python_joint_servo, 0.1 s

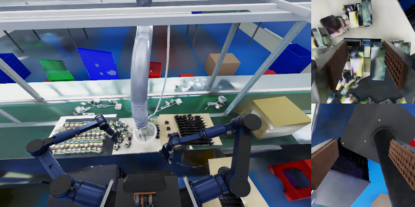R joints 27 52 -122 -62 -66 -23, 207 -104 179, -10 16 -98, -86 -51 1, 60. L joints -1 27 -104 81 -68 -109, 408 278 114, 11 -11 -99, -80 58 -15, 42. Camera -82 -44 1189, 65 -1 -76, -4 -100 -2
right.servo_j([0.465, 0.904, -2.132, -1.074, -1.143, -0.398])
right.gripper.move(0.060)
left.servo_j([-0.012, 0.473, -1.815, 1.416, -1.180, -1.904])
left.gripper.move(0.042)

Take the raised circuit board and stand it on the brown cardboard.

right.servo_j([0.463, 0.904, -2.129, -1.079, -1.141, -0.401])
right.gripper.move(0.061)
left.servo_j([-0.118, 0.545, -2.016, 1.435, -1.166, -1.789])
left.gripper.move(0.036)
